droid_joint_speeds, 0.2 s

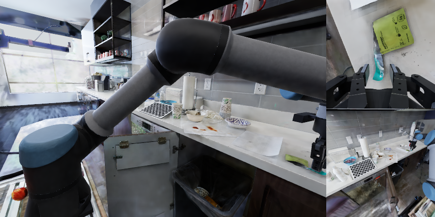R joints -224 -41 54 -103 -90 -118, 670 -460 36, 0 -1 -100, 96 -26 0, 36. Camera 18 -424 294, 63 75 -22, 77 -64 3

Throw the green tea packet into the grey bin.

[0.00, 0.00, 0.00, 0.00, 0.00, 0.00, 0.58]
